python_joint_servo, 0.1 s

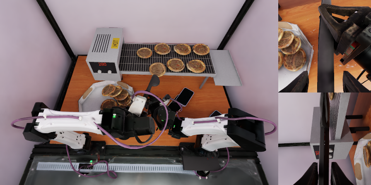R joints 71 76 25 49 46 94, 230 -19 227, 91 41 -3, -5 3 -100, 14. L joints -88 79 74 -64 -43 -61, 121 18 245, 69 -24 -68, -33 -94 0, 41. Camera -147 1 851, 52 2 -85, 2 -100 -2
right.servo_j([1.242, 1.323, 0.429, 0.863, 0.802, 1.632])
right.gripper.move(0.014)
left.servo_j([-1.544, 1.382, 1.293, -1.125, -0.753, -1.066])
left.gripper.move(0.041)

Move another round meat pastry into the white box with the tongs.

right.gripper.move(0.008)
left.servo_j([-1.544, 1.380, 1.287, -1.120, -0.752, -1.064])
left.gripper.move(0.035)
